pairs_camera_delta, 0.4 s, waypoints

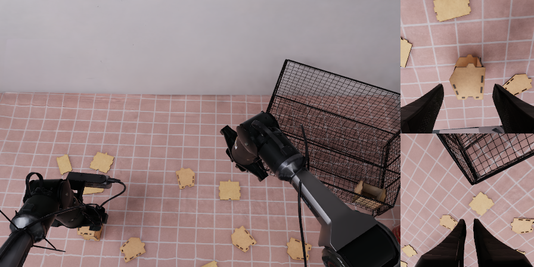R 91 65 856, -9 33 94, 61 76 -21, 11. L -279 213 855, 0 47 88, 99 10 -5, 66. Camera 939, 1 -47 -88

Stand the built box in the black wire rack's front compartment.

R: rotation rx=+0.0 ry=+0.0 rz=+0.1 grip=-1 | L: position x=-2 y=+1 z=-1 rotation rx=-0.2 ry=+0.0 rz=+0.0 grip=+2
